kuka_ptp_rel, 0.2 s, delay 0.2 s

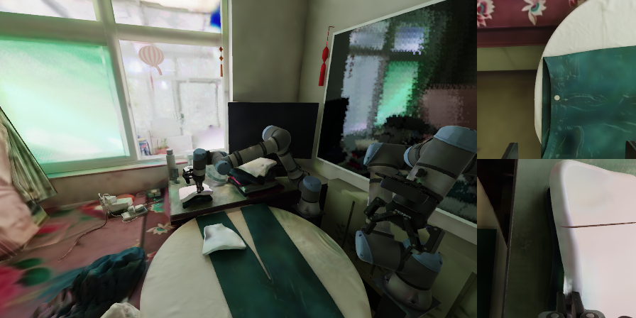R joints -91 -124 -72 -72 72 -10, 722 -533 163, 4 -32 -95, 13 -94 32, 9. L joints -45 -52 -110 -86 71 41, 370 356 419, 48 0 -88, -1 -100 0, 88. Camera 840 580 792, -32 -88 -35, -94 34 0

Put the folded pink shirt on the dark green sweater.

R: PTP_REL {A1 0.07, A2 -0.01, A3 -0.30, A4 0.43, A5 -0.21, A6 0.09}
R: GRIP(28.1)
